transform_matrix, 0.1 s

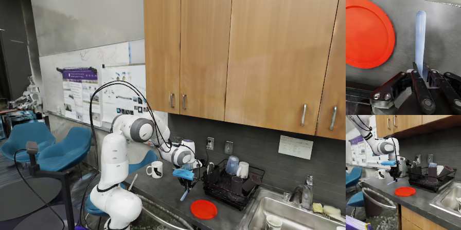R 449 -224 57, -1 -2 -100, 21 98 -2, 17. Camera -590 -442 794, 93 29 -22, 29 -96 0
matrix: -0.979 0.205 -0.015 0.449 0.205 0.979 -0.016 -0.224 0.011 -0.018 -1.000 0.057; gripper: 0.017

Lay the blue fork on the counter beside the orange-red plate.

matrix: -0.939 0.343 -0.001 0.423 0.343 0.939 -0.002 -0.230 0.000 -0.003 -1.000 0.048; gripper: 0.000
